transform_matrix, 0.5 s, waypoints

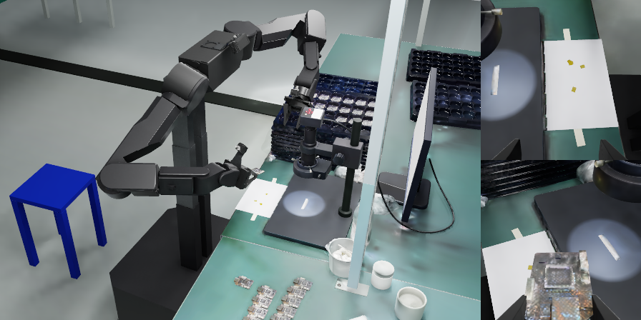R 339 -181 199, 31 84 -44, 94 -34 1, 37. L 370 111 243, -2 -75 -66, -100 1 2, 46. Base. Camera 964 -1567 1295, -36 74 -56, 90 43 0
right matrix: 0.137 0.942 0.307 0.339 0.419 -0.336 0.844 -0.181 0.898 0.013 -0.440 0.199; gripper: 0.037
left matrix: 0.014 -1.000 -0.021 0.370 -0.662 0.006 -0.750 0.111 0.750 0.025 -0.661 0.243; gripper: 0.046
base: 0.000 0.000 0.000

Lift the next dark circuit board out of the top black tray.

right matrix: 0.383 0.593 0.709 0.382 0.281 -0.806 0.522 -0.323 0.880 0.000 -0.475 0.142; gripper: 0.000
left matrix: 0.030 -1.000 0.000 0.440 -0.800 -0.024 -0.600 0.261 0.600 0.018 -0.800 0.250; gripper: 0.023
